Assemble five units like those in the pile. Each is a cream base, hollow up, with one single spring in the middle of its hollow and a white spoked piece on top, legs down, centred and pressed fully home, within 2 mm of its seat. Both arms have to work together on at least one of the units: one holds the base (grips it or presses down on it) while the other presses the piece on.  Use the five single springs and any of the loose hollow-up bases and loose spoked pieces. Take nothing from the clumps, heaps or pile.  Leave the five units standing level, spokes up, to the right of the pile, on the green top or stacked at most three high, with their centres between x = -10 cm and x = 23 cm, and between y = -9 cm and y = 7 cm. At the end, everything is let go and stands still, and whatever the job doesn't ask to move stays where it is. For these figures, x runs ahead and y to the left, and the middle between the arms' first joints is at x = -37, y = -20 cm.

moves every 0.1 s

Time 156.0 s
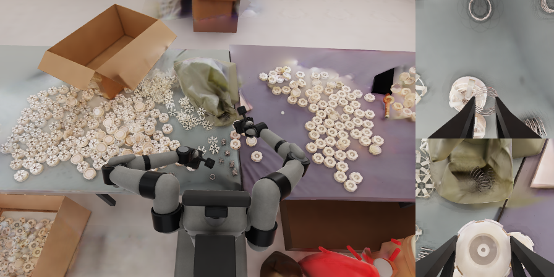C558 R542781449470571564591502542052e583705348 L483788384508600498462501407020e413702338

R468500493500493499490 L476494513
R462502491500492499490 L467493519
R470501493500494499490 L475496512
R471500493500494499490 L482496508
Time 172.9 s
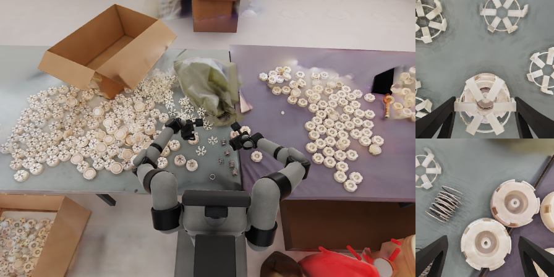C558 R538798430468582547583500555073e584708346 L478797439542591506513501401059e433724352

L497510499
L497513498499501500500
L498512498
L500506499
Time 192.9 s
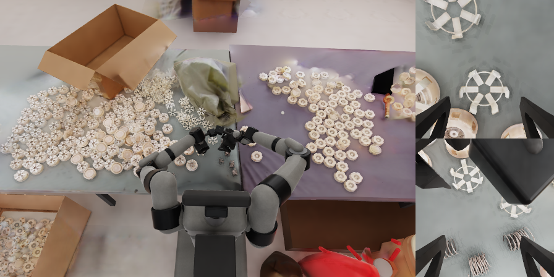C558 R516785418445582517529500596077e581694348 L489799418516598508547500412072e436728351

L500504500
Le501496502
Le500496502
hold
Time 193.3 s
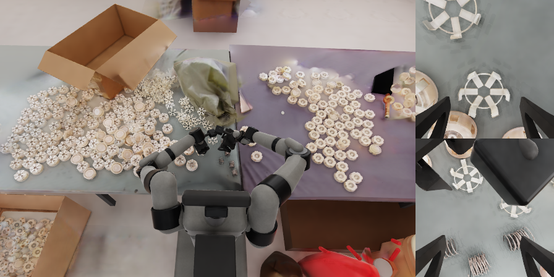C558 R516785418445582517529500596077e581694348 L490800418516598508547499412072e437728351

hold
hold
hold
hold
L500508498
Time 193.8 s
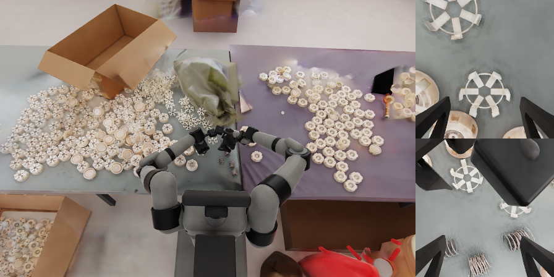C558 R516785418445582517529500596077e581694348 L490800418516598509547500412072e437728351

L499516498
L497520498
L498520498
R498497501497501504500 L500511500
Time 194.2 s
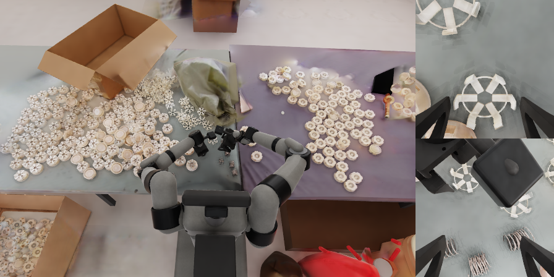C558 R516786417445582516528500596077e581694348 L489806418516598508547499412072e437730350

R495493502494502508500 L501505501
R495490504491504512500 L501501501500500500482
R494489504490504514500 L500500501500500501482
R495492503489504514500 L499498501500500500490
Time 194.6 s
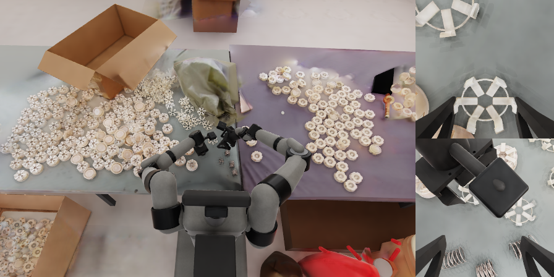C558 R515782419433574509531516594077e581696348 L489807418516598508546500411059e438730350

R495492503489504514500 L499498500500500500495
R492491503490504515500 L499499500500500500495
R490490502490504515500 L500499500500500500495
R491491501489504515500 L499494499500499500505
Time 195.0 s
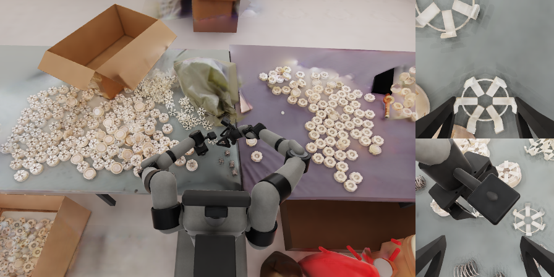C558 R513778420420560504530535589077e582699348 L489806418516598508546500411059e438730350

R493491502489504515500 L499489498
R493491502489504514500 L499485499
R494492502489504514500 L498485500
R492491502489504515500 L499485500502500494500
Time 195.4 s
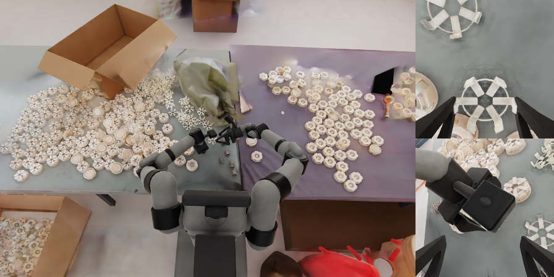C558 R511775421411546501527550582077e581703349 L489801418516598509547501412059e437729350

R492491502488504515500 L500485499505500488500
R492492501488504514500 L497487500507499485500
R492491502489504514500 L495491497506499485500e474511475
R492490502489503515500 L497491496506499484500e476511474
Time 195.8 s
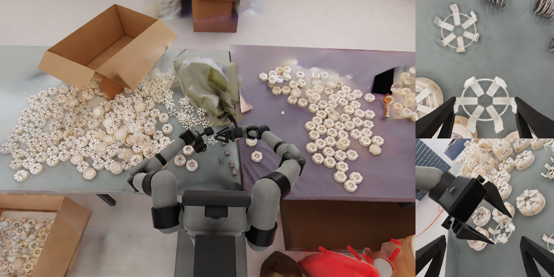C558 R509770422403525501518568571077e580708349 L491793419538591517545498411059e427732342

R493490503489503515500 L497488499507499483500
R492491502489504515500 L497488499508499483500
R492491502489504515500 L497490496507499483500
R492491501488504515500 L498490496507499483500
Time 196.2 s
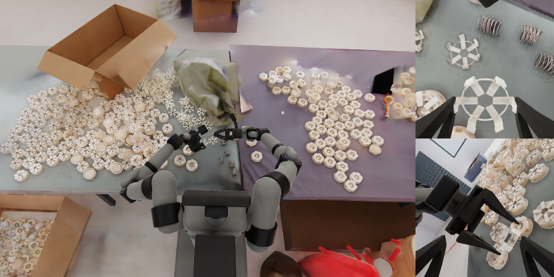C558 R507767423400506503506580560077e578713350 L491786419559576527544497410059e420737332

R493491502488504515500 L498490497507499484500
R492490502489503515500 L499489497507499484500
R492491502489503515500 L500488497507499483500
R491491501489504515500 L500488498507499483500
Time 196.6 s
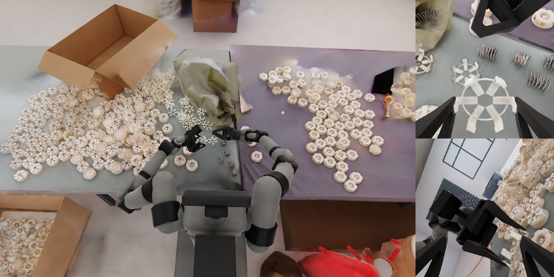C558 R505763423401486509492587548077e576717350 L492780419575556535544496410059e417742323

R491492500489504514500 L501488497507499483500
R491496498493502509500 L501488497506500483500
R489497497497500505500 L500488497506500482500
R490495498499500503500 L500487499507500482500
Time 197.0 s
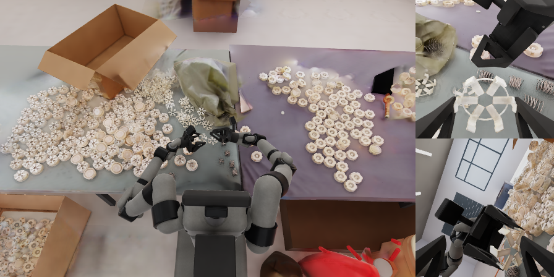C558 R503763423403477513484590541077e575721349 L492773419586532539543496410059e419747316

R491494499 L500488499507499482500
R492497498 L501487498507500482500
R492499497 L500486499507500482500
R495499498 L498493500504499489500
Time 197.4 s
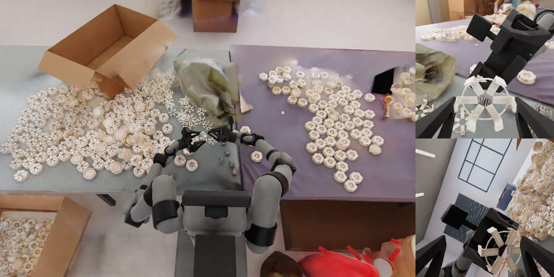C558 R500761422404476513483589541077e575721349 L493768419591508541541494409059e423753312

R497500499 L498494500503499491500
L498491500504500490500
R498500500 L498491501504500489500
R498500500 L499496500502499493500
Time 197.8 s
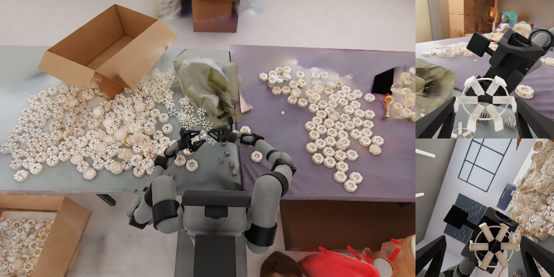C558 R500761422404476513483590541077e575721349 L493765418591495541541494409059e427756311

R498500500 L498496500502499495500
L498494501503499494500
R498499500 L498494501503500494500
L498495500502500494500
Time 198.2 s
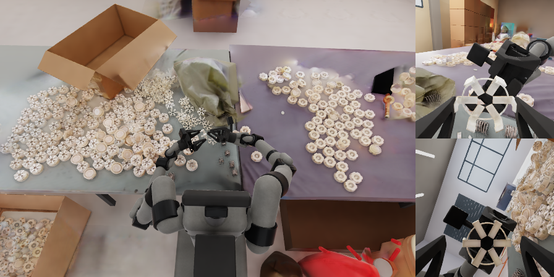C558 R500761422404476513483590541077e575721349 L493763419590487541540494409059e429758311

L497496500501499495500
L497498500501499497500
L497500500
L497501500
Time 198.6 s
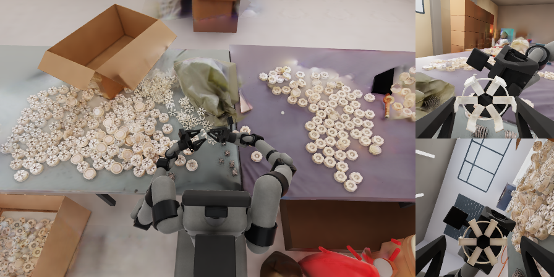C558 R500761422404476513483590541077e575721349 L493762418590483541540494409059e430758310

L497501501
L497501501
L497501500
L499500500
hold
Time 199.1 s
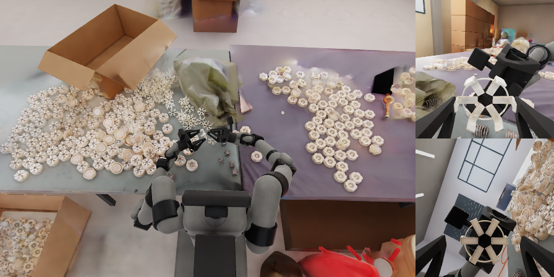C558 R500761422404476513483590541077e575721349 L493762419590483541541494409059e431758310

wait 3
R491500498
R482499495
R479498492
R480500491
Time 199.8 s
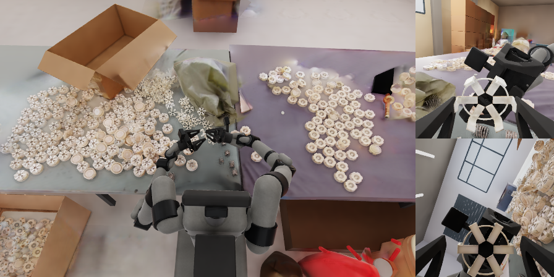C558 R494760421404476513483589541077e575722348 L493762419590483541541494409059e431759310

R490502495
R496502497
R499501499499500501478
R500501499499500501478
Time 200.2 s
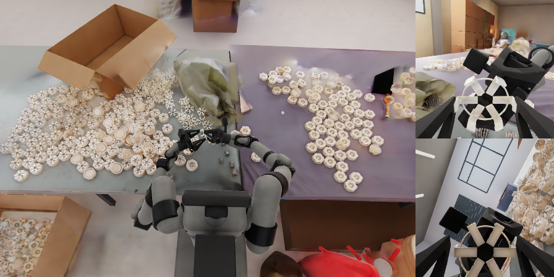C558 R492761420404475514483590541064e574723348 L493762418590483541540494409059e431759310

R501501499500500500487
R502500500500499500495
R502500500500499500495 L499500501500500500514
R502500500500500501495 L499500501500500500514
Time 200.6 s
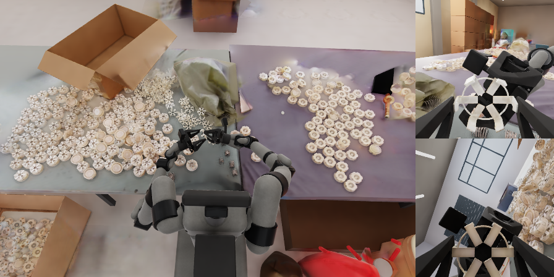C558 R492761420404475514482590541059e574723348 L493762418590483541540494409067e431759310

R502501500500500500505 L499500501499500500510
hold
hold
hold
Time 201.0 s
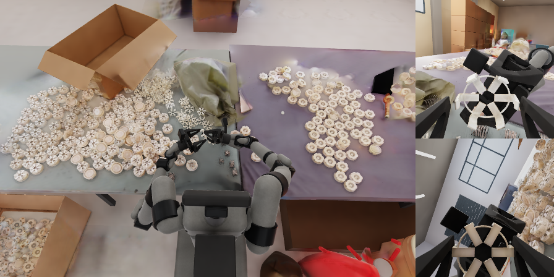C558 R492761420404475513482590541059e574723348 L493762419590483541540493409072e430758310

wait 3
L494500496
L488499492
R502501502500500499500 L484502486501501504500
R505502505501499498500 L485508482500503508500
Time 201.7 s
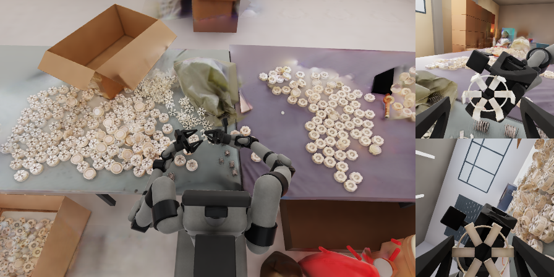C558 R493762420404476513483590540059e574723348 L488761416590485541541495409072e427757307

R499508504506498493500 L490511478499505513494
R491509503510496490500 L496512476498507516494
R485507501512495488500 L502513475499507518488
R486508501512496487500 L503514475499506518492
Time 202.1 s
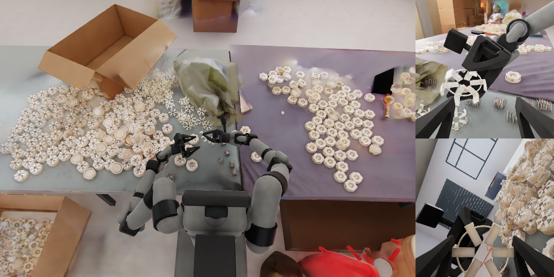C558 R491766421401489506493586550059e571721351 L486765407594505533533502406060e418751304

R487509500512496487500 L505514476498506517487
R487510500513496487500 L506515477498506517492
R486509499513496486500 L506515477499506518488
R485508499512496486500 L506514477499506518493
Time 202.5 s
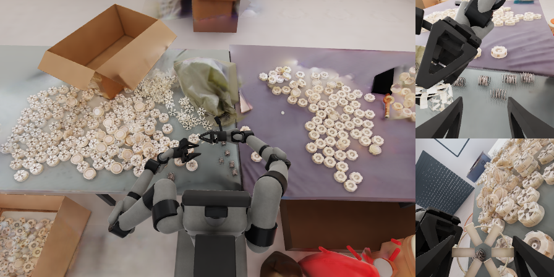C558 R487772420400508500506578563059e569718353 L488770398593527525524508403044e411744302

R485507498512495487500 L506514477499506518493
R483505499513494488500 L506514476499505517500e481474504
R483506498513495487500 L506513477499505517500e481471507
R484507499513495487500 L507513477498507518500
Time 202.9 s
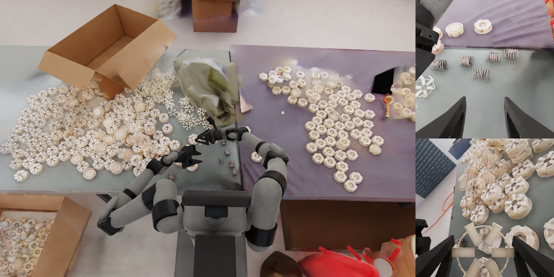C558 R482776419404528496516565575059e566714355 L491775389585549518514511402039e405735303

R485507499513495487500 L506511478499507518500
R484507500513495487500 L506509479500506517500
R485507499513495487500 L505512478500506517500
R484506498512495488500 L504512479500506517500e489456528
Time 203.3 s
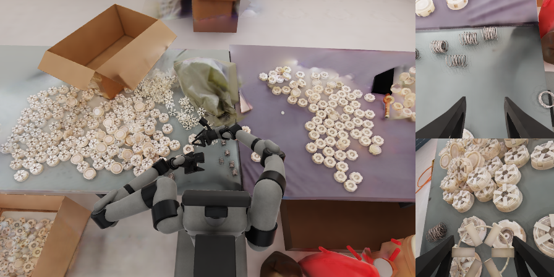C558 R478781419412547496522549585059e562711357 L494780379573567509503510401039e401726308

R484507498512495488500 L502508483501507518500
R485508498513494488500 L503504487502507518500
R486509499513494487500 L506503486502506517500
R488510500512495487500 L509503484502506516500
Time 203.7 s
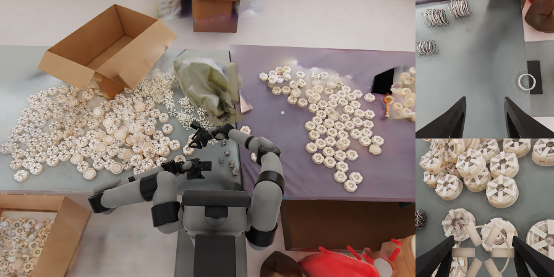C558 R473785419422563498522530593059e557708358 L494785370554584503492509401039e402716318

R489509501512495487500 L508504484501506516500
R490511500512496487500 L508505484501507516500
R492510501511496488500 L509507482500507515500e516499526
R492509500510496489500 L510509481500507515500e519496531
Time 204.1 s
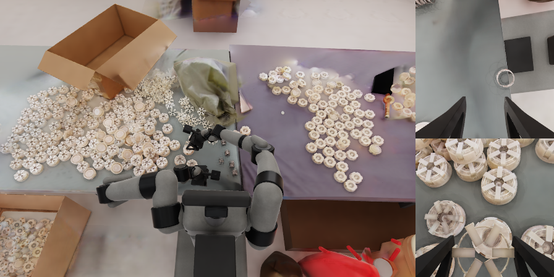C558 R470790419435576504520513597059e552706359 L497789361534594498482505402039e407716326

R494509501509497491500 L506510488501507517500
R495509501507498493500 L507509491502507515500
R497506500504499496500 L508505492500505509500
R498506500503499497500 L505507494500504506500
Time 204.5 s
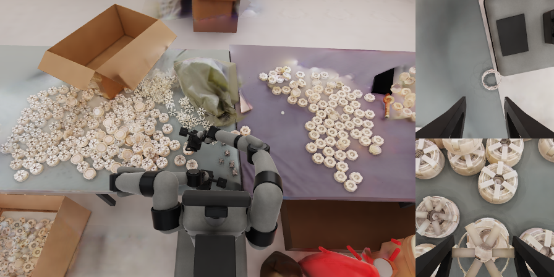C558 R469793419441580508518504598059e548706360 L498793357517599498474502403039e415717336

R499507499503499497500 L502509496501503506500
R498507499503499498500 L502512491499503506500
R498506499 L504509493499503505500e514499514
R499504500 L502504498500502503500e509496511
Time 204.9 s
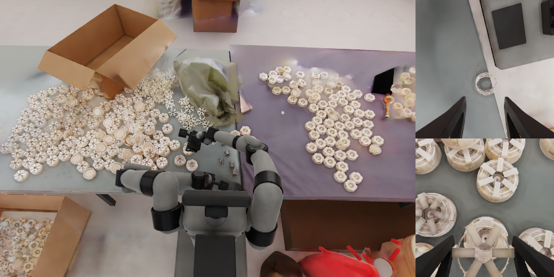C558 R469794419443582509517501599059e547706360 L499796355509599496471499404039e420717340

R499504500 L502503500
R497503500 L501505501
R496503500 L501507499
R496502499 L501507498
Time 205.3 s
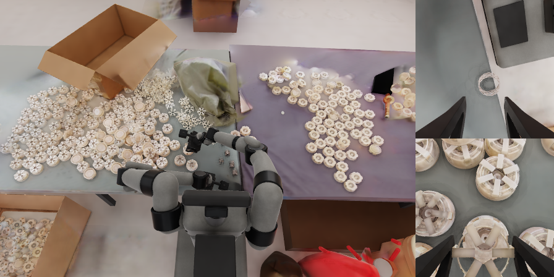C558 R469796419444582509517501599059e546707360 L499798356508600497472500404039e421717341

R496502499 L502507497
R497502500 L502506498
R497501500 L502504498
R497500500 L502502498
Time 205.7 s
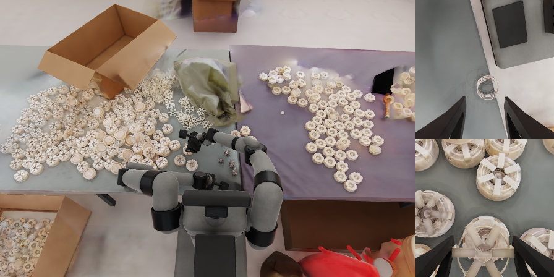C558 R469796419444582509517501599059e546708360 L499799356508600497472499404039e421718341

R497500500 L502502499
R497499500 L502501499
R497499500 L502501499
L501501498
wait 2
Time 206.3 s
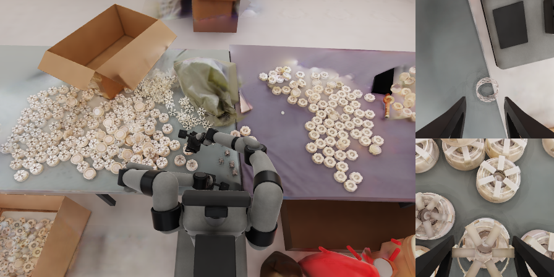C558 R468796419443582510517500599059e545708360 L499800355509600497471500404039e421719341

hold
hold
R498505502500500499500
R497511503
R497513502
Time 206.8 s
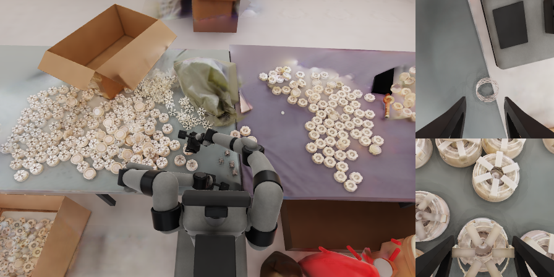C558 R468799420445583511517499599059e543709360 L499800355509600497471500404039e421719341

R498511499
R499506500
R499503500
R500503500
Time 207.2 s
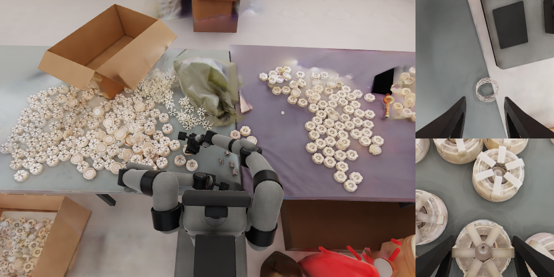C558 R467802420444582511517499599059e541711359 L499800355509600497471500404039e421719341

R500502500
R501504500
R502505500
R503507499
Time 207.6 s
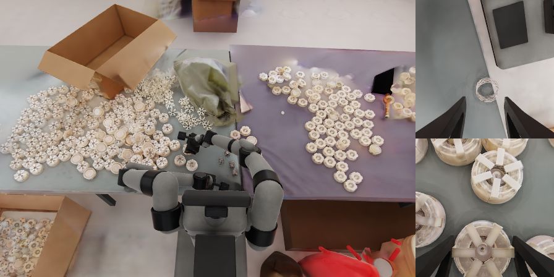C558 R467802421444582511517498599059e541711359 L499800355509600497471500404039e421719341

R504509498
R505511497
R505510497
R505508498
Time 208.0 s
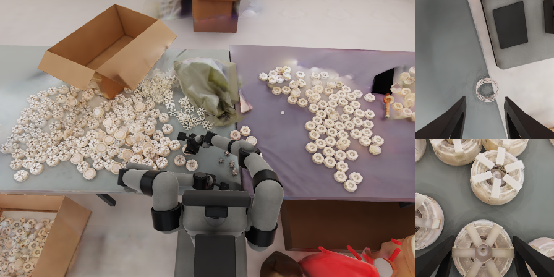C558 R466803421443581511516498599059e540712359 L499800355509600497471500404039e421719341

R505507497
R505507497
R505507497
R506502498
R506498499
R506495499
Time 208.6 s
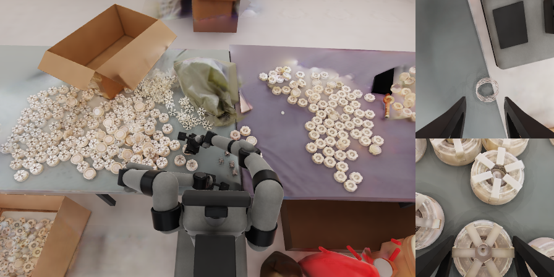C558 R467803421443581511517499599059e540712359 L499800355509600497471500404039e421719341

R504492500
R502494500
R501496500
R501500498
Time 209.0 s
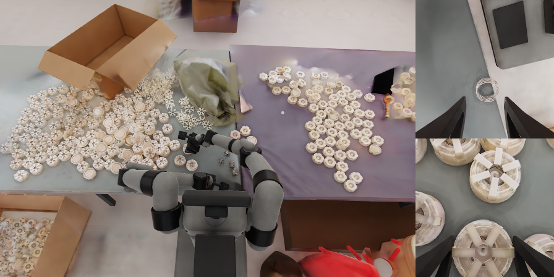C558 R467802421443582511517499599059e541711359 L499800355509600497471500404039e421719341

R501500497
R501500498
R501500498
hold
hold
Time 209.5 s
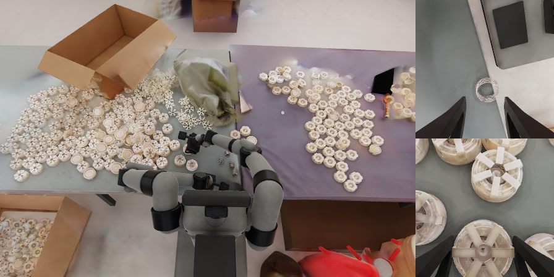C558 R467802420444582510517499599059e541711359 L499800355509600497471500404039e421719341

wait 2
R500502499 L498507499
R499505498 L496513498
R500507497 L497516498
R501507498 L499514500
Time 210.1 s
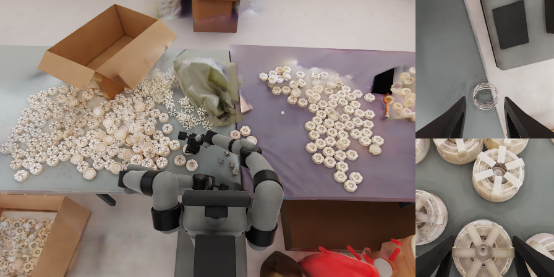C558 R468802420444582509517500599059e541711359 L498804355509600497471500404039e421721340

R502506499 L501508501
R502504500 L503503502
R501502501501501500514 L503499503501500500474
R500501501501500500511 L501498502501500500474
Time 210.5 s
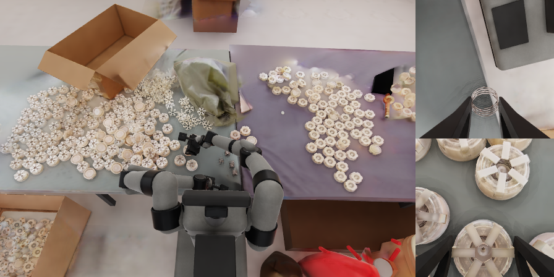C558 R468803419444582509517500599066e542712359 L499806354508600497471499404024e422722340

R500501501501500500507 L501497502501500500486
L500497502501499500494
R501493501 L500498501500499500494
R503485501 L500498501500500500494
